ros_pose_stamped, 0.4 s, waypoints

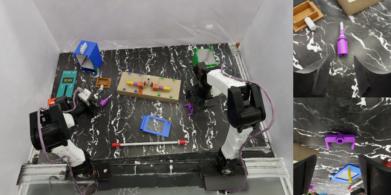R 310 -203 56, 0 0 -100, -95 -31 0, 81. L 334 293 48, 71 -61 -34, -66 -76 -1, 42. Camera -184 18 967, 51 1 -86, -2 -100 -3
right_pose: {position: {x: 0.3098, y: -0.2031, z: 0.0564}, orientation: {x: -0.810, y: 0.586, z: -0.002, w: 0.001}}
right_gripper: {position: 0.0810}
left_pose: {position: {x: 0.3342, y: 0.2931, z: 0.0478}, orientation: {x: 0.766, y: -0.289, z: 0.539, w: 0.198}}
left_gripper: {position: 0.0417}

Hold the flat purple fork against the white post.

right_pose: {position: {x: 0.3087, y: -0.2034, z: 0.0420}, orientation: {x: -0.810, y: 0.586, z: 0.000, w: -0.002}}
left_pose: {position: {x: 0.3419, y: 0.2854, z: 0.0365}, orientation: {x: 0.768, y: -0.287, z: 0.538, w: 0.197}}
